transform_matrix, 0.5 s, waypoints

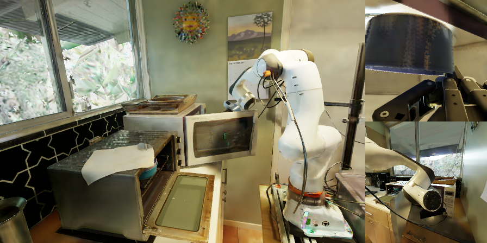R 454 -367 181, 73 51 -46, -61 79 -9, 5. Camera 214 749 498, 35 -91 -24, -93 -35 -5
matrix: -0.321 -0.606 0.728 0.454 -0.345 0.790 0.507 -0.367 -0.882 -0.088 -0.462 0.181; gripper: 0.005

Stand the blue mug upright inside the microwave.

matrix: -0.346 -0.532 0.772 0.562 -0.325 0.840 0.434 -0.307 -0.880 -0.101 -0.464 0.140; gripper: 0.000
